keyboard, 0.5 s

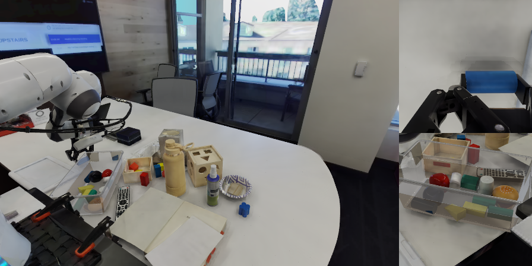R -657 625 950, -15 98 9, -57 -1 -82, 62. Camera 653, 0 44 90, 100 1 0

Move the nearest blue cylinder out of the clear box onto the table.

> f8 s1 x41
